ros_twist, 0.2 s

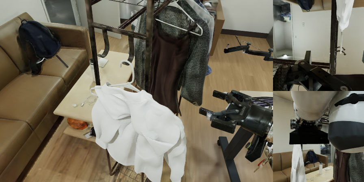R 653 328 839, 79 -59 -18, 60 80 0, 88. Camera 840 724 1256, 5 -71 -70, -100 -7 0

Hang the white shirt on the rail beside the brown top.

twist: {linear: {x: 0.041, y: 0.004, z: -0.129}, angular: {x: 0.15, y: 0.24, z: 0.18}}
gripper: {position: 0.088}
